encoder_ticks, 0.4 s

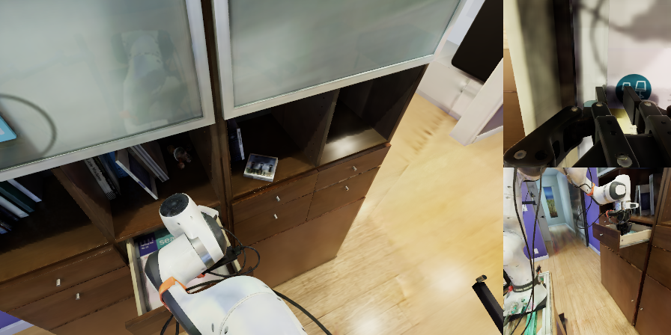R joints -4 16 10 -104 -13 119 14, 625 32 263, 0 -13 -99, 1 99 -13, 23. Camera 229 63 1123, 61 -27 -74, -40 -92 0
2004,2231,2167,869,1905,3397,2204,23

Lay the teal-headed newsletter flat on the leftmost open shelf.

1960,2171,2189,790,2055,3436,2092,67
